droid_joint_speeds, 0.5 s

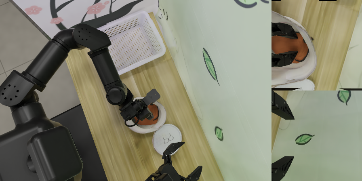R joints 6 -8 -12 -158 -18 73 4, 485 -230 267, 95 16 -27, 17 -99 0, 108. L joints -90 32 -113 -120 155 -17 69, 402 14 50, 22 -4 -97, 16 -98 8, 42. Camera 316 -38 1243, 7 14 -99, 90 -44 0

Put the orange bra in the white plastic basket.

[0.00, 0.00, 0.00, 0.00, 0.00, 0.00, 0.00, 0.00, 0.01, 0.00, -0.01, 0.00, -0.02, -0.01, -0.01, 1.00]
